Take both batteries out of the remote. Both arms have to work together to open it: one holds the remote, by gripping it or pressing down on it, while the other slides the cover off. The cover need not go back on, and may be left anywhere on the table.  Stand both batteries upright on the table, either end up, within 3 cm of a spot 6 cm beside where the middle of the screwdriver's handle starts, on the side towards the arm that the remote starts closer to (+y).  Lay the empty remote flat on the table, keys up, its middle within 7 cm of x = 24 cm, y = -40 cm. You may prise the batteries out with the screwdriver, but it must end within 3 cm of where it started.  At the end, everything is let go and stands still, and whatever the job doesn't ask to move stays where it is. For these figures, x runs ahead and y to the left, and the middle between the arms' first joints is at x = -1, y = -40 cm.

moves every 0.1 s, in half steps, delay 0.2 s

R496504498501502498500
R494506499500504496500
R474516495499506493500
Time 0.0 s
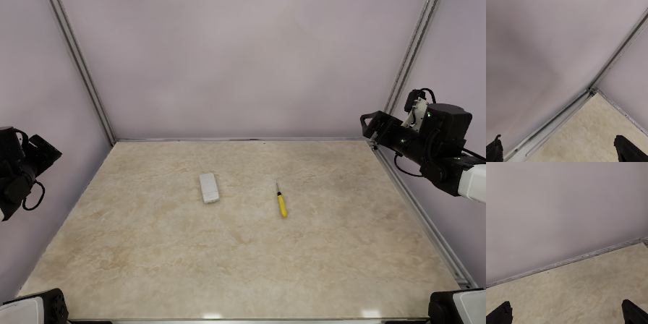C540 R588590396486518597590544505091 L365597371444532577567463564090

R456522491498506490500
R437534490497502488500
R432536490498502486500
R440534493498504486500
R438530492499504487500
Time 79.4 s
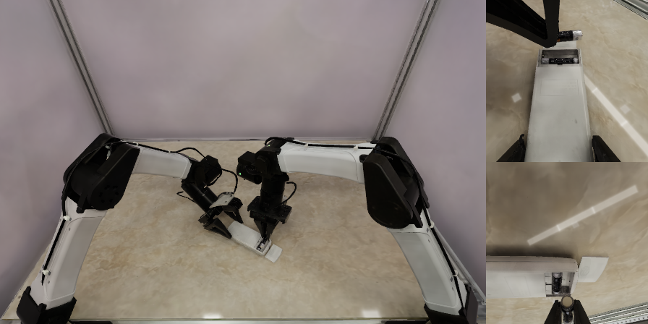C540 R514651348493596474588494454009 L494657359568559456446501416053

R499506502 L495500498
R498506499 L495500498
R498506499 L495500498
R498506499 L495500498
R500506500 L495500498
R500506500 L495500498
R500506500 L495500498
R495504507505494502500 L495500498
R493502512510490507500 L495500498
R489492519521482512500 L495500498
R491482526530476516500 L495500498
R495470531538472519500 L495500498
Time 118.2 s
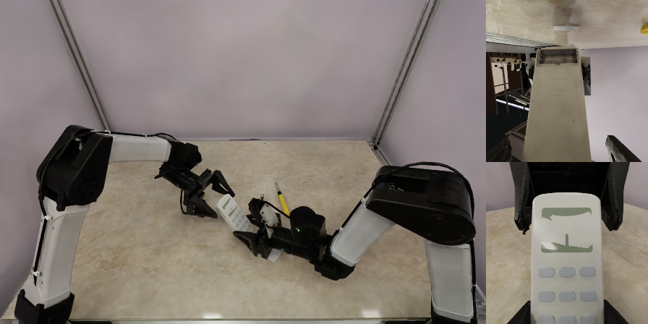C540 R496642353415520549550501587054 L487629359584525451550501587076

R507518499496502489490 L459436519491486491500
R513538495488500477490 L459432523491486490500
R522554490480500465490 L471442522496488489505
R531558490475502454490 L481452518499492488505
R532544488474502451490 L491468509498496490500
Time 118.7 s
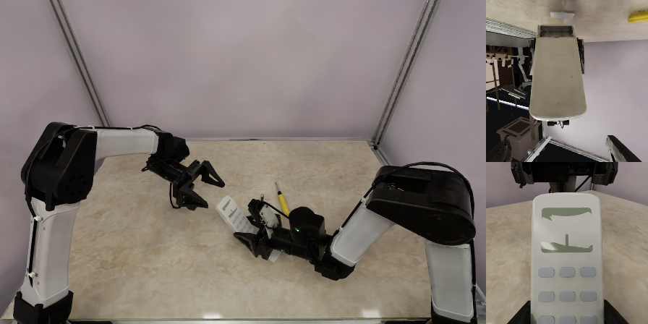C540 R497646352416527548550502587054 L480621363588522458543502590077

R531534490472502450490 L498480505499498493500
R527530492472502448490 L501486503498498495500
R528534491471502446490 L503488503
R533538490470504445490 L503490503
R535540489469504442490 L502490505
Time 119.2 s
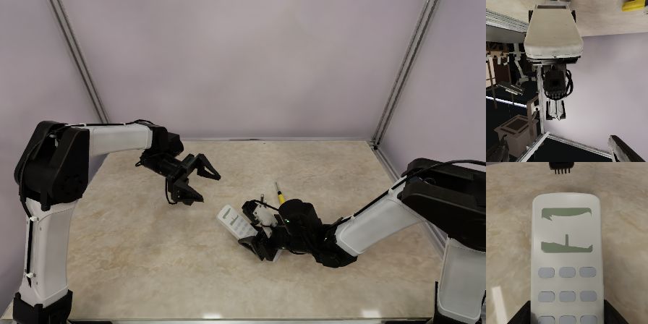C540 R499650351426552542550502586054 L479618363589521459542501591080

R536536488469504442490 L502494505
R537532486469504442490 L501498503
R531530490470504445490
R528534491470504445490
R521548492474502451490
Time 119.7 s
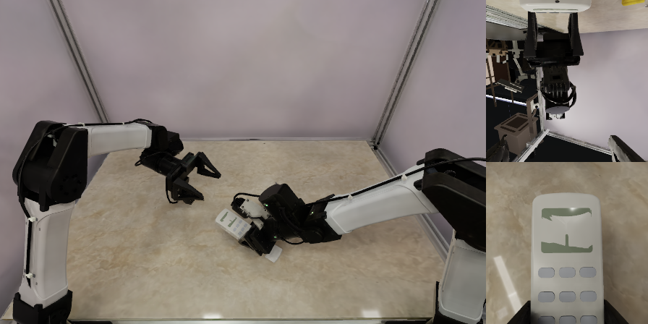C540 R500650352442574534552501585054 L479616364590518459541501591080

R521556492477502457490
R524554491482502466490
R523548493487502475490
R518538495491502481490
R512532497493502486490
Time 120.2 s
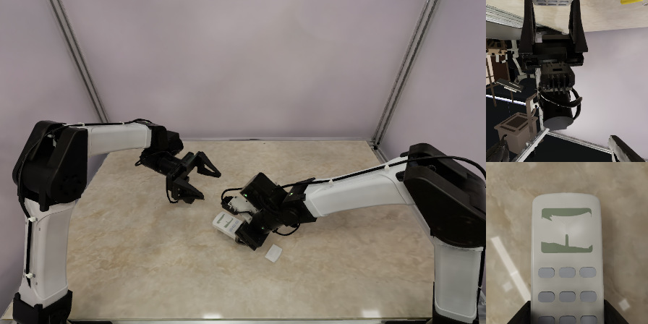C540 R498655353455585527553501585054 L479616364590518460541500591080

R510528498495502487490
R512526497494500489490
R515528496496500489490
R515526496496500489490
R514526493496500489490
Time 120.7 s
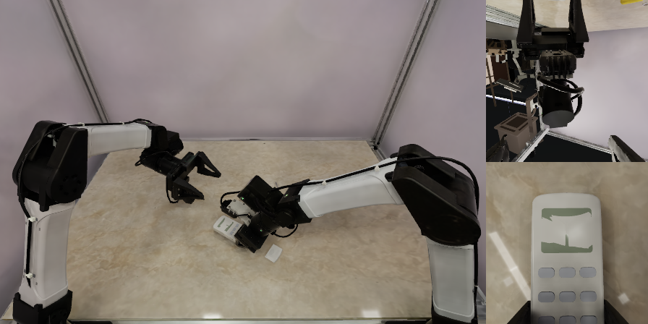C540 R498657353457587526553501585054 L479616364590518460541500591080

R514524493496500489490
R513522495496500489490
R513520495496500489490
R513520495496500489490
R513518495496500489490
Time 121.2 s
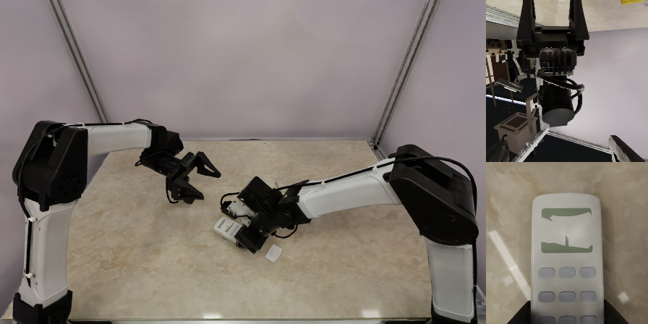C540 R499658353458587526553501585054 L479616364590518460541501591080

R512516497498500490490
R510508498499500493490
R510506498
R508506497
R506506496
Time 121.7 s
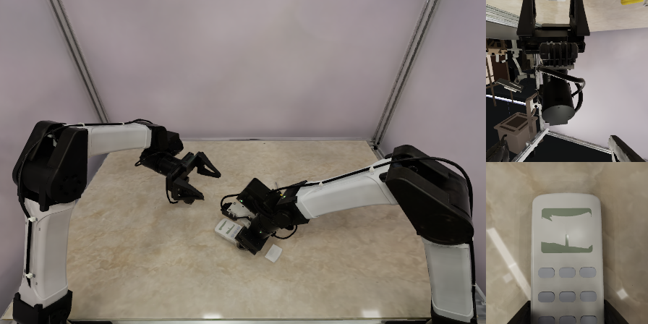C540 R499660353460588525554500584054 L479616364590518460541501591080

R506506496
R505506498
R505506498
R506506496
R504506495
R505504498
R505504498
R505506498
R504504495
R503504497
R505504498498500499524
R505504498498500499524
R503504497498500499522
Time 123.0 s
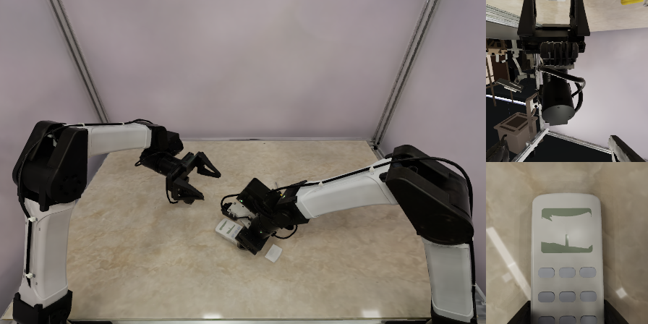C540 R500660353460588525554500584054 L479616364590518460541501591080

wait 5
R505494493499500497500
R513488490496500494500
R522466486495500496500
R530442481496500494500
R539420476499500497500
R535400476502500505500
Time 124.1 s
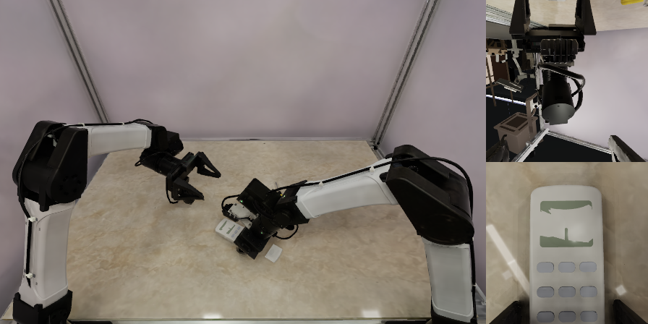C540 R502660351464591523554500584076 L479616364590518460541501591080

R524402485506500511500
R516418489506500511500
R509448495505500509500
R506468496
R501474498
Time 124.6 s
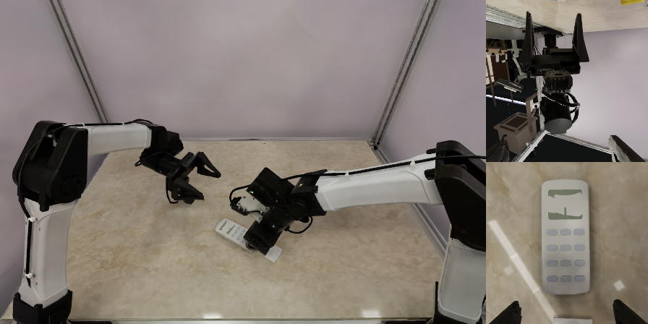C540 R507649348463590524554500584076 L479616364590518460541501591080

R497470501504500506500
R495468502503500508500
R494470504503500508500
R494474504504500506500
R495486502
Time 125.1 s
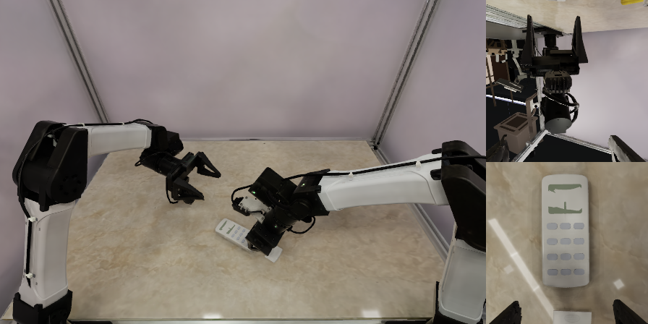C540 R508647348463590524554500584076 L479616364590518460541501591080

R496496500
hold
hold
hold
hold
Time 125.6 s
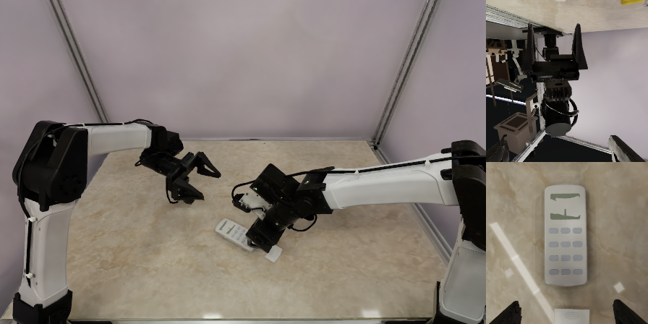C540 R508646348462589525554500584076 L479616364590518460541501591080

hold
hold
hold
hold
hold
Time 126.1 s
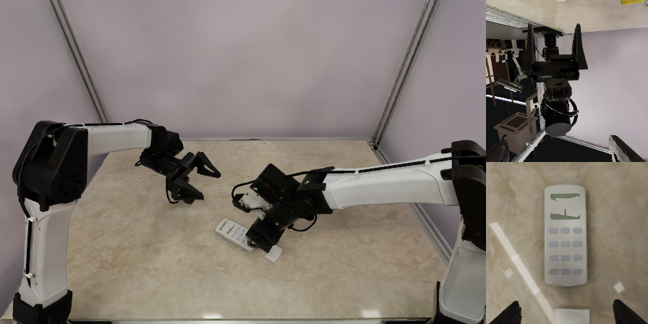C540 R508646348462589525554500584076 L479616364590518460541501591080

hold
hold
hold
hold
hold
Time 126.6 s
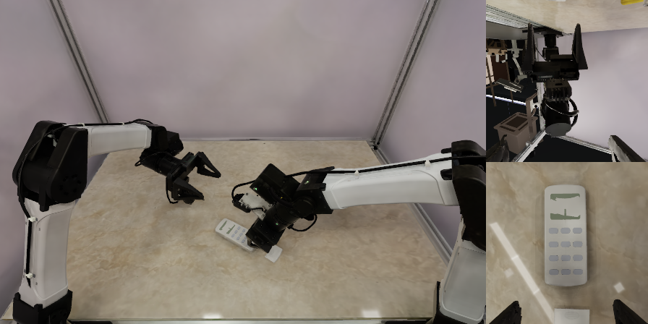C540 R508646348462589525554500584076 L479616364590518460541501591080

done
